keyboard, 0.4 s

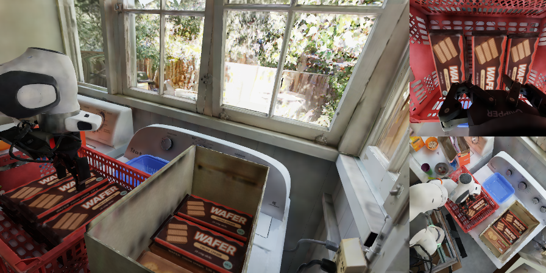R -335 378 468, 0 100 -1, -87 0 50, 88. Camera 482, 4 38 92, 99 -11 0

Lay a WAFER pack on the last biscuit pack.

> f1
